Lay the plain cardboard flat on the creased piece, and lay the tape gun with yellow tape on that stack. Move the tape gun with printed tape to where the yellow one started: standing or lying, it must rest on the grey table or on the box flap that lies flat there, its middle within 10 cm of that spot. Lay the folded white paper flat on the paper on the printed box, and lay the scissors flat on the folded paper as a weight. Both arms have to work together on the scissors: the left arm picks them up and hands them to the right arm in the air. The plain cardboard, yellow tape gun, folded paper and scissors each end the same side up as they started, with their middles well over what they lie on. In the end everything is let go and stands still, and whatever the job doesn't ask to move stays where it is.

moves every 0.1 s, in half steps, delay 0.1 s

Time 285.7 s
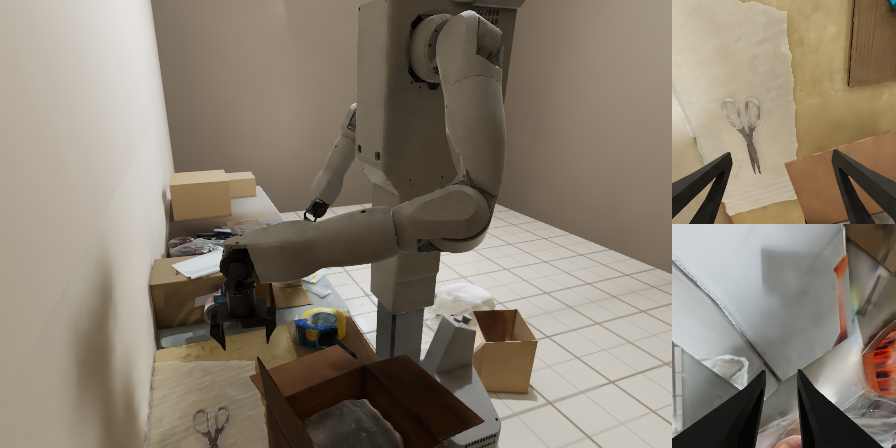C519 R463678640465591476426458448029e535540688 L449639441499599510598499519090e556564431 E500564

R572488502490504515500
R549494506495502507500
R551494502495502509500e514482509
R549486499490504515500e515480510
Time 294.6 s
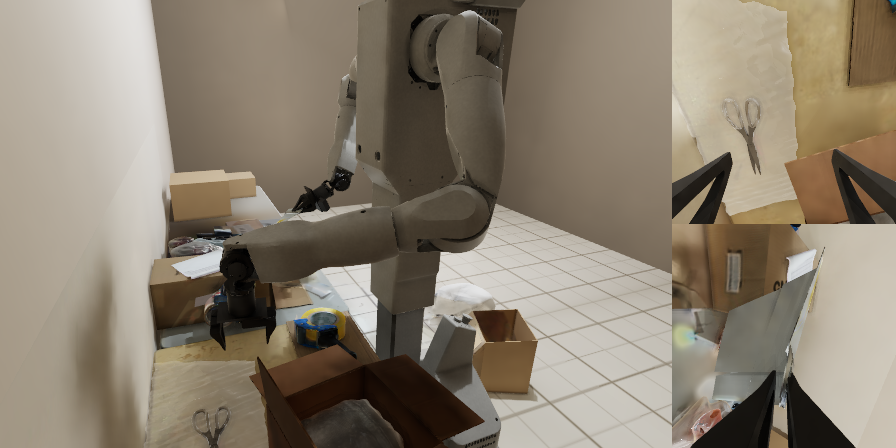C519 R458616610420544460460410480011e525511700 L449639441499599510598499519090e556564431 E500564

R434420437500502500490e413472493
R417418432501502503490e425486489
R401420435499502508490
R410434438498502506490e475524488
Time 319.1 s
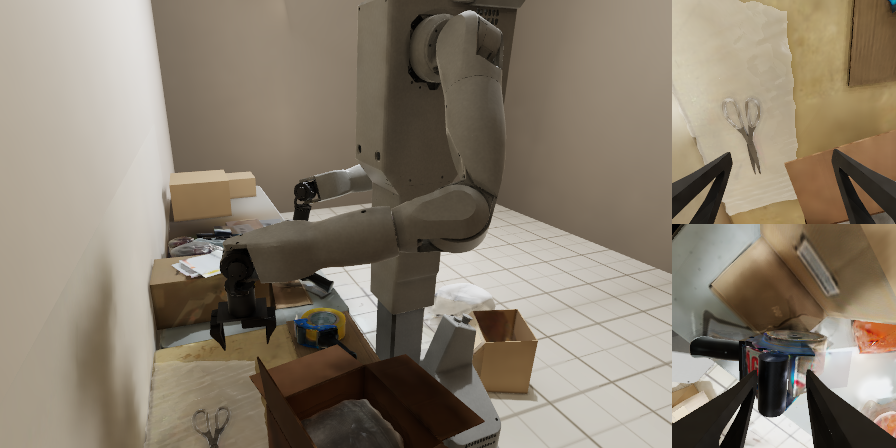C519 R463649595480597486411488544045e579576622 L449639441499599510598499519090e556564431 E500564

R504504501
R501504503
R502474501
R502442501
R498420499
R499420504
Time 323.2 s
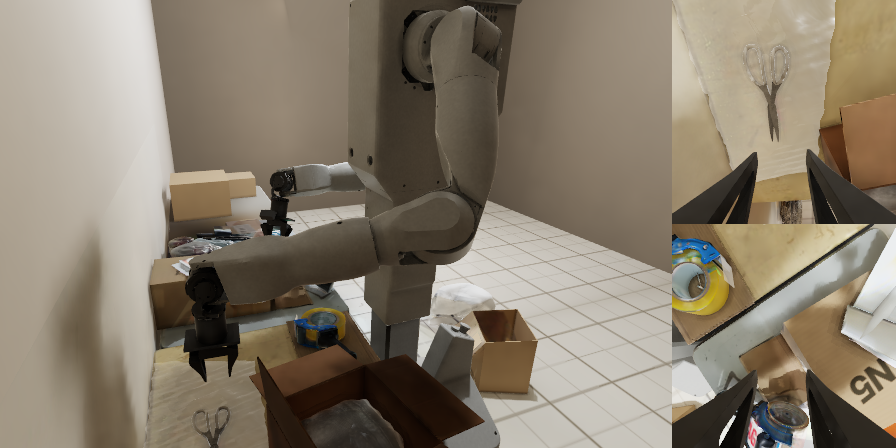C519 R448632562489590457403501525045e560581608 L438641417500600501597500526044e544563418 E500564

R462488443478482500500 L485526473490492498500
R469494452481484499500 L486522482494494498500
R458488452480486501500 L491526490496498499500
R460486442477482500500 L491534490496498500500
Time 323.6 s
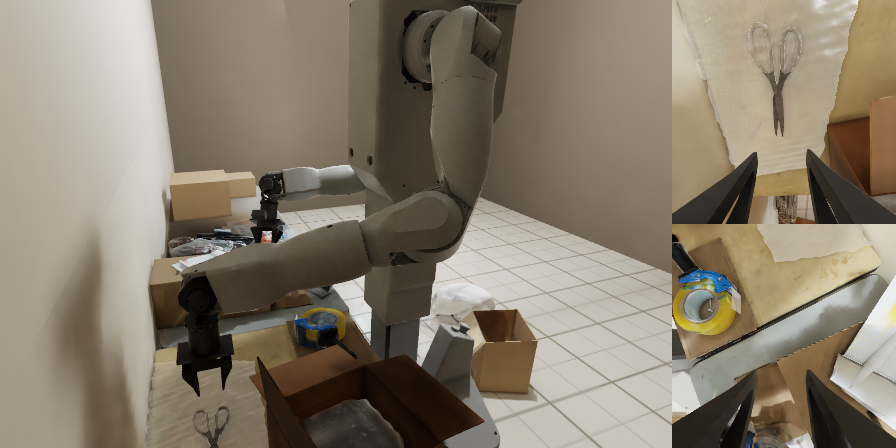C519 R443631551496582444401504514045e551584605 L436646412502600496595500530044e540563420 E500564

R464490454483486500500e444508500 L492530493
R461486451482486502500e440508501 L497534501
R460488448480482501500 L496538500
R465496457483486500500 L497532501
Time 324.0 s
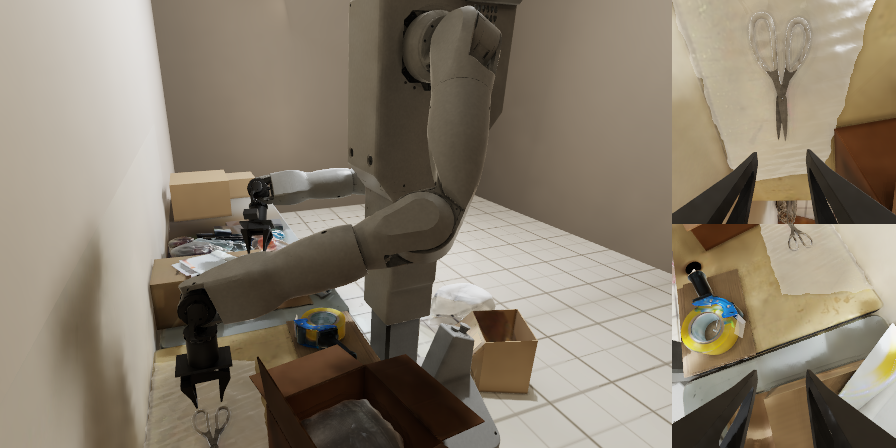C519 R437629541504573432400506501045e541586603 L435652411501600494595501531044e538564422 E500564

R460490447483488500500 L499532504
R465494435481486499500e435504486 L497532501
R462498432479484499500e428502488 L497534501
R460498436482486502500 L499534504
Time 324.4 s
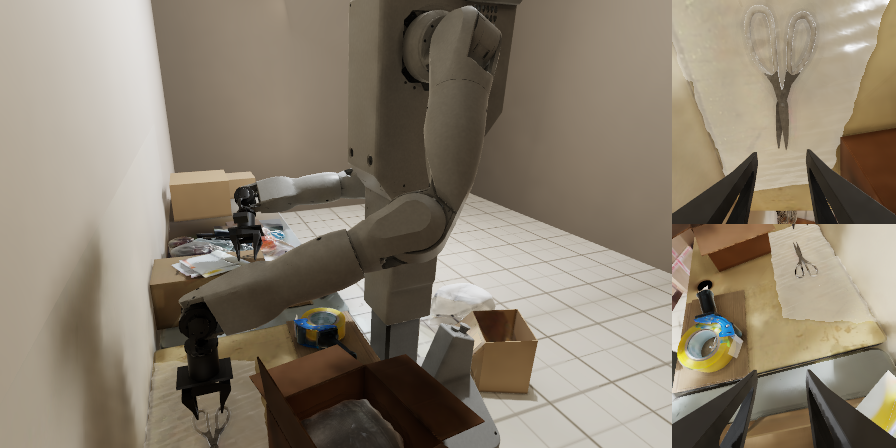C519 R432629529513563423401507489045e529587599 L435659411501600494595501531044e535566425 E500564

R453502444484490503500 L497534503
R460502431483488500500 L497532503
R477498448487492499500e451496483 L497520503
R478498445489492500500e452494486 L497520503
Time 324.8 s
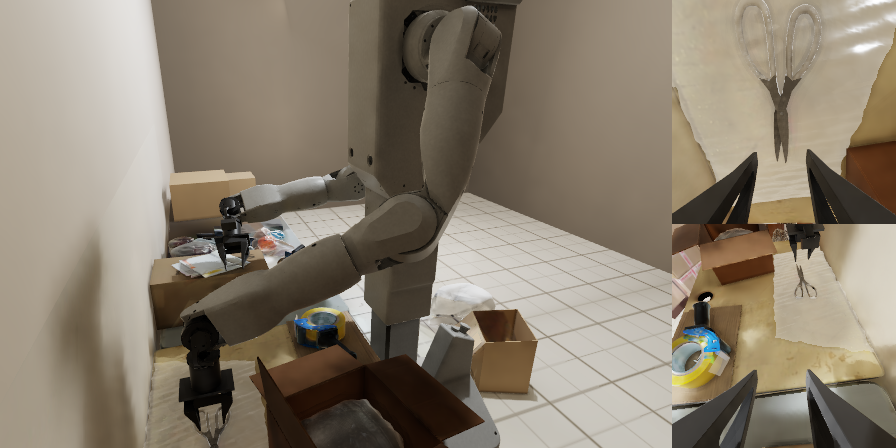C519 R425631518520554418402505480045e518587593 L435666411502600494595500531044e532567429 E500564

R470506444489492500500 L496526500
R464518442489492500500 L497532503
R468498456491494501500 L498522506
R476496444489494500500 L498518506
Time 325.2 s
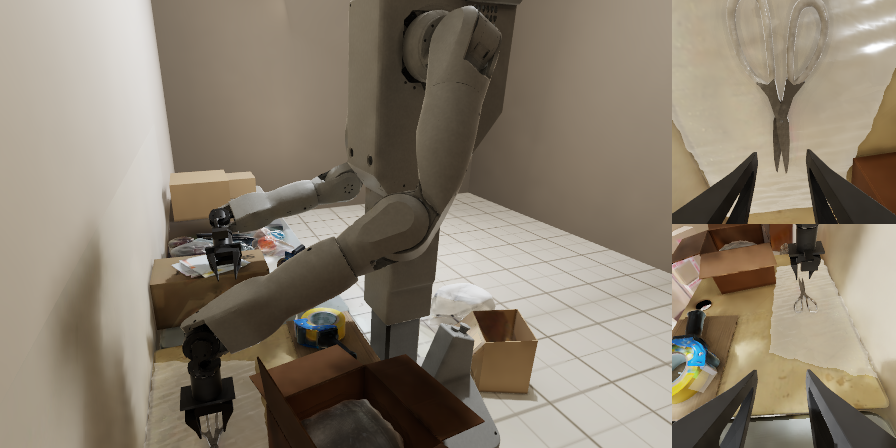C519 R422634508525549416404504474045e509586588 L435671411502600494595500531044e530567431 E500564

R476504440489494500500 L496518500
R478512440492494499500e448486468 L494518498
R477502447491494501500e452486475 L497516503
R478496473495496502500 L496508505
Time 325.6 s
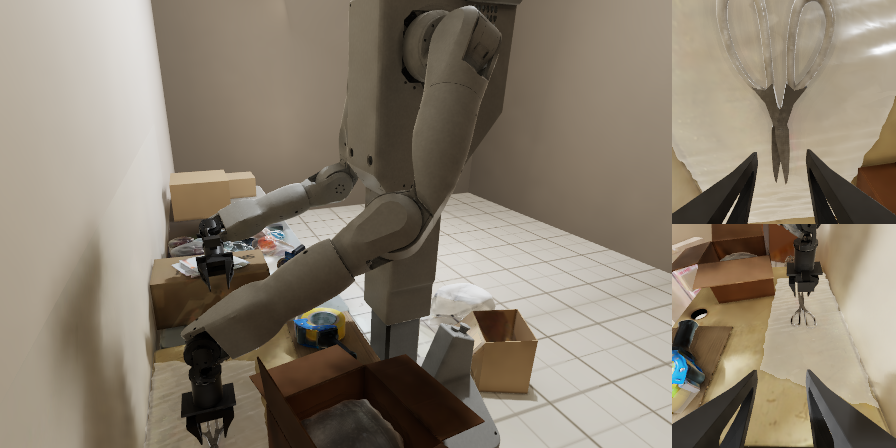C519 R420635496530543415405503468045e501585581 L435675411502600494595500531044e527568434 E500564

R477498483496500500500 L497506503
R482500480496500500500 L498506499
R489504479496498499500 L498506499
R490496477 L497506501
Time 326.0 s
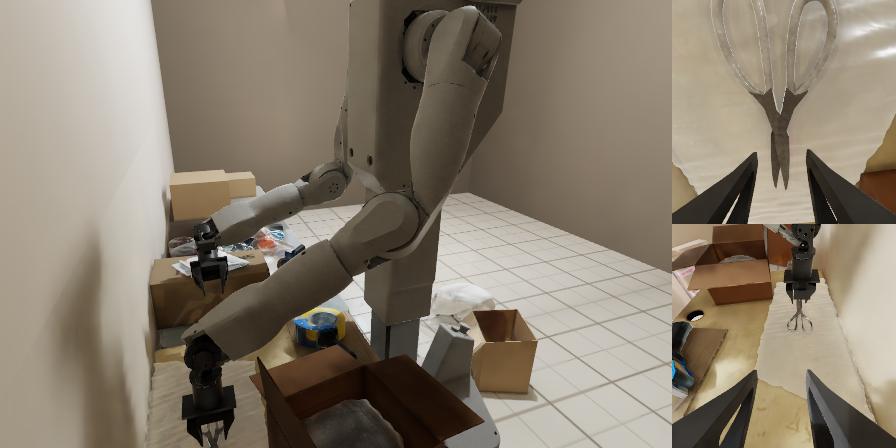C519 R417637493532541414406502466045e496583578 L435676411502600494595500531044e526568435 E500564

R487494478496498500500 L497504503
R489496479 L495504502
R490498481497498501500 L496504500
R492498482e481492495 L497504501
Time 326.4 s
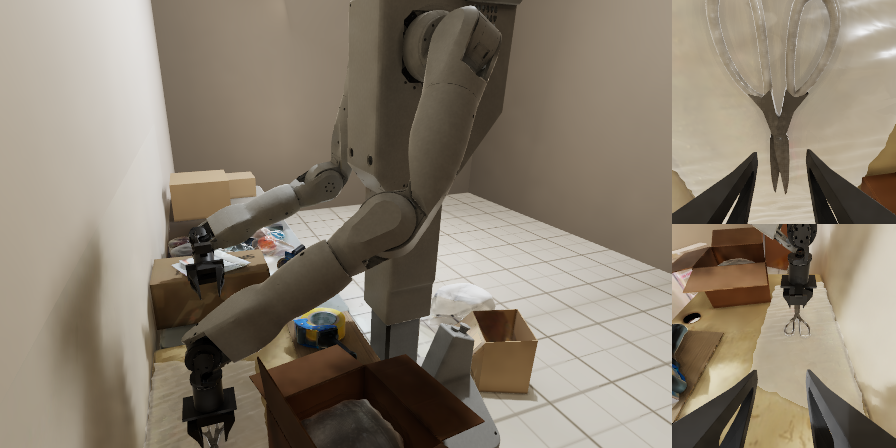C519 R415637490533539414406502465045e493582575 L435678411502600494595500531044e525568436 E500564

R492496486e485494501
R491496495
R488496504
R488498504
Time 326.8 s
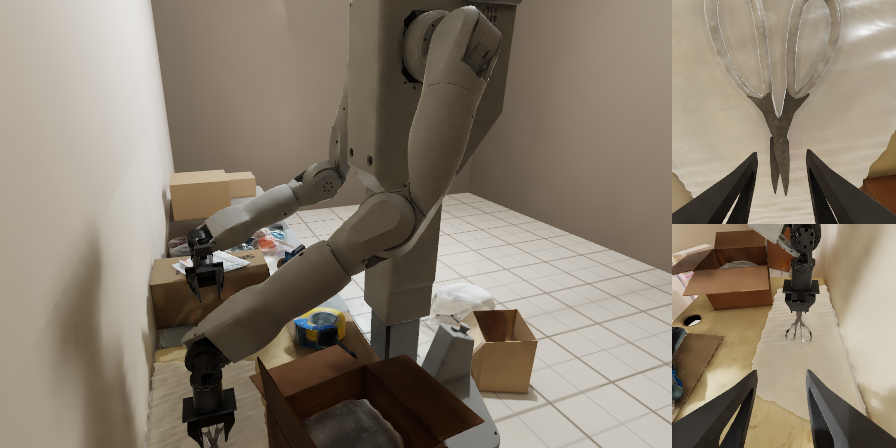C519 R416637486535538414407502463045e492581574 L435678411502600494595500531044e525568436 E500564

R490496503
R491496501
R493496502
R496496500
